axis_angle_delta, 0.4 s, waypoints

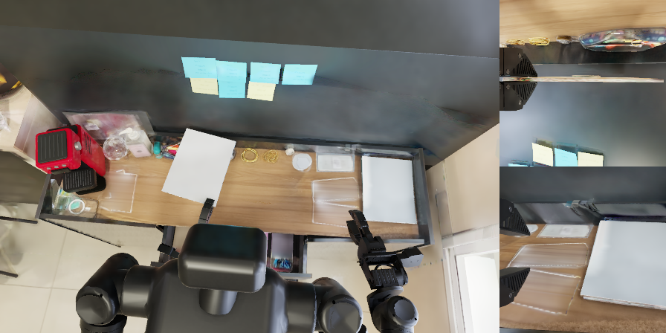R 271 -385 107, 78 18 -59, -59 -6 -80, 41. L 283 86 109, 98 -21 0, 0 1 100, 4. Camera 19 -48 1214, 34 1 -94, 8 -100 2

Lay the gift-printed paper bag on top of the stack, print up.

right position: 0.9 15.4 0.1; rotation: 0.31 -0.66 0.69 19.7; gripper: 4.2
left position: 0.0 0.0 0.0; rotation: -0.36 0.54 0.76 0.1; gripper: 0.0
